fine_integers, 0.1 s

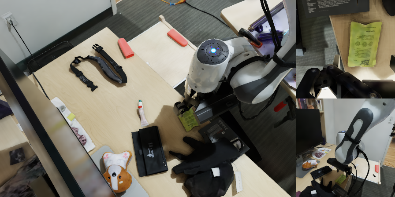R 519 24 65, -1 -1 -100, 100 2 -1, 81. Camera 808 257 832, -20 -40 -89, -89 46 0
51886,2405,6502,-22016,-22357,183,8139

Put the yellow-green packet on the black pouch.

52334,2994,3987,-22172,-22197,-7,8160
